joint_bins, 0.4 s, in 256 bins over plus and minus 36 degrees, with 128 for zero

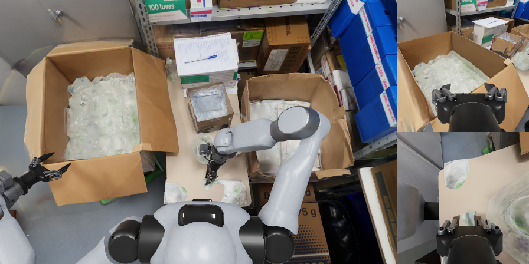R joints -132 -73 64 109 90 -24 -30, 237 -23 48, -38 26 -89, 92 0 -40, 39. L joints 126 -41 -110 -94 -38 25 75, 289 567 280, 69 -40 -60, -48 -88 4, 90. Camera 48 -5 1307, 33 2 -95, 1 -100 -2

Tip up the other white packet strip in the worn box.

143 136 122 134 110 142 111 110 128 128 128 128 128 128 128 255
